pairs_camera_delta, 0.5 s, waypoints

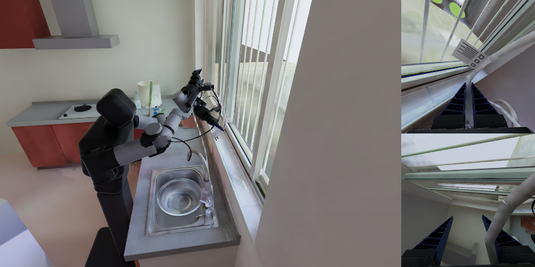R 9 -366 1243, 42 -72 55, 16 66 73, 72. L 144 -25 1293, 71 57 -41, -42 -13 -90, 14. Camera 1048, 0 -86 -51

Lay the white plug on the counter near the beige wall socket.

R: position x=+14 y=+13 z=-1 rotation rx=-5.1 ry=+4.2 rz=-1.1 grip=+1 | L: position x=-23 y=-55 z=+106 rotation rx=+1.4 ry=-17.0 rz=-12.4 grip=-14
